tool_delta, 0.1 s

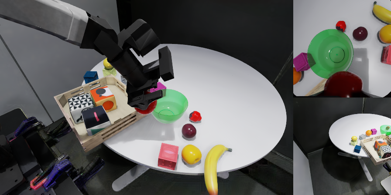R -13 338 383, 49 84 22, 0 26 -97, 65. Camera 484, 0 65 76, 100 0 0

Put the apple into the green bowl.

R530477480492495500493
